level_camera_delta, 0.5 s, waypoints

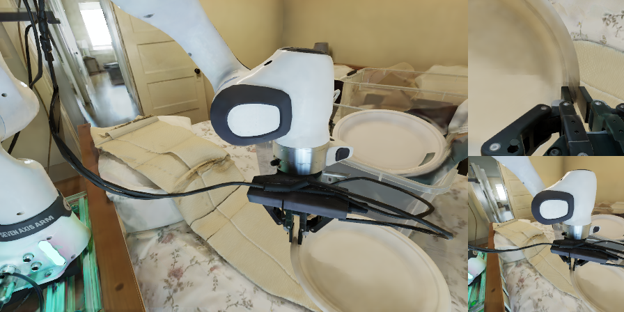R 113 383 315, 6 100 -7, -92 8 38, 13. Camera 560, -2 52 86, 100 4 0

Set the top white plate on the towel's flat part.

R526558520502499493487
